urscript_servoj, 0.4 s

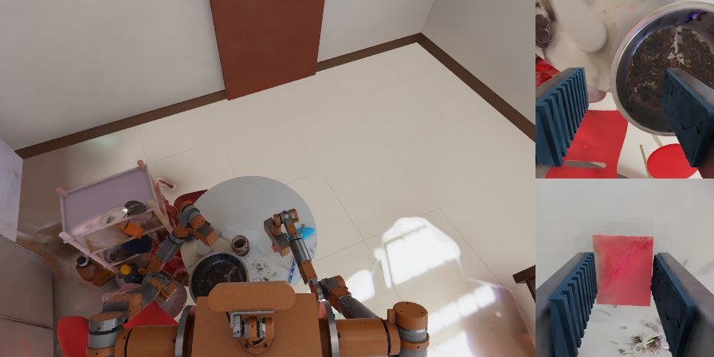R joints 130 -109 -96 -47 -10 90 78, 458 -66 56, -1 0 -100, -87 -49 1, 31. L joints -117 -88 130 -113 -24 131 -15, 423 247 259, 0 1 -100, -60 -80 0, 43. Camera -81 -42 1470, 55 1 -83, -3 -100 -2
servoj([2.2728, -1.9048, -1.6681, -0.8208, -0.1807, 1.5779, 1.3560]) # right
rq_move(166) # right
servoj([-2.0366, -1.5390, 2.2603, -1.9679, -0.4140, 2.2793, -0.2550]) # left
rq_move(131) # left

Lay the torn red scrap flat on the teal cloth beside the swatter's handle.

servoj([2.2930, -1.8877, -1.6590, -0.7837, -0.1757, 1.5531, 1.5584]) # right
rq_move(183) # right
servoj([-2.0303, -1.5477, 2.2688, -1.9642, -0.4146, 2.2689, -0.2520]) # left
rq_move(133) # left
